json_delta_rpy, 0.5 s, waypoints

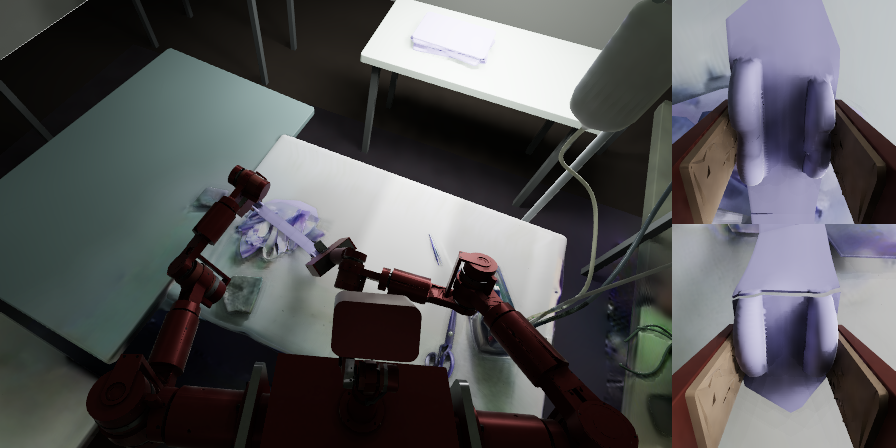R 487 115 58, 35 37 -86, 71 -71 -2, 35. L 668 360 67, 30 4 -95, 80 -56 22, 37. Camera -9 51 1142, 50 2 -87, 7 -100 2

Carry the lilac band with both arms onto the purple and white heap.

{"right": {"position": {"x": 2.7, "y": 3.6, "z": -5.1}, "rotation": {"roll": 0.5, "pitch": -0.4, "yaw": 0.0}, "grip": 0.00}, "left": {"position": {"x": 3.1, "y": 3.1, "z": -5.0}, "rotation": {"roll": -0.2, "pitch": -0.1, "yaw": -0.1}, "grip": 0.00}}
